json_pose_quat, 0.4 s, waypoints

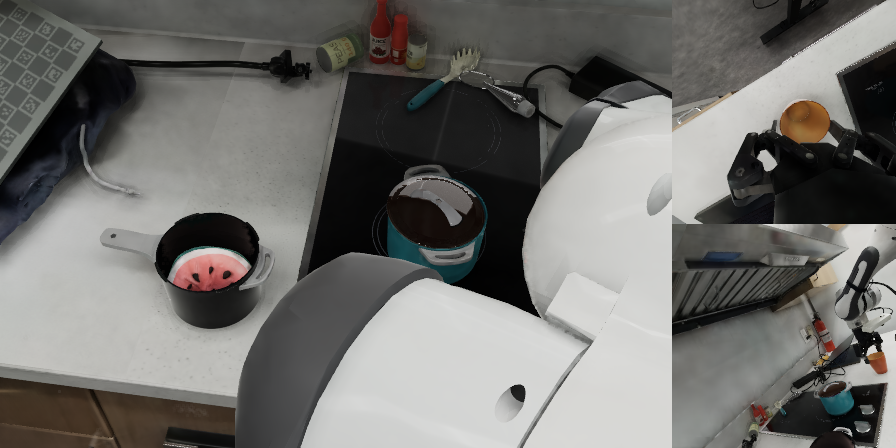R 574 -310 59, 0 0 -100, 48 88 0, 88. Camera 77 -34 758, 64 10 -76, 14 -99 -1
{"arm": {"position": [0.574, -0.310, 0.059], "rotation": [0.001, -0.246, -0.969, -0.002], "gripper": 0.088}}

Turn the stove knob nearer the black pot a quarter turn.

{"arm": {"position": [0.571, -0.290, 0.109], "rotation": [0.002, -0.240, -0.971, -0.003]}}
